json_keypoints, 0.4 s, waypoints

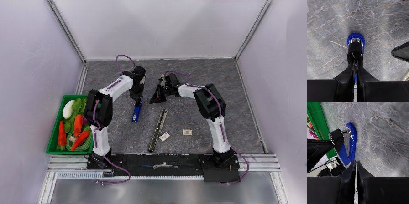R 366 61 40, 6 83 -55, -2 -55 -83, 0. L 366 140 65, 25 -4 -97, -17 -99 0, 0. Camera -162 16 963, 49 3 -87, 0 -100 -3
{"right": {"points": [358.1, -38.5, 106.5, 365.8, 66.8, 48.7, 365.3, 55.8, 32.0]}, "left": {"points": [336.4, 145.1, 181.6, 364.4, 129.8, 65.5, 367.8, 149.5, 65.5]}}

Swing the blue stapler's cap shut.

{"right": {"points": [357.9, -38.7, 106.3, 365.6, 66.7, 48.5, 365.1, 55.7, 31.8]}, "left": {"points": [333.9, 145.2, 219.4, 360.6, 130.5, 102.9, 364.1, 150.2, 103.0]}}
